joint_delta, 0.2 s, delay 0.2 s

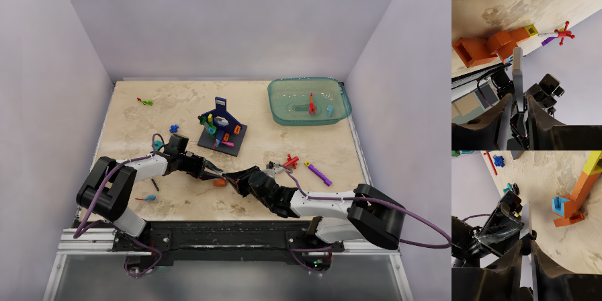R joints 60 74 23 21 22 104, 210 -5 104, 72 50 -48, -42 -24 -88, 12. L joints -25 91 39 -4 45 -94, 230 39 85, 5 -80 -59, 81 -31 50, 20. Camera -155 12 954, 48 0 -87, 0 -100 0

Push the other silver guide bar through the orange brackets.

R500500500500501501488 L523479504454513528499
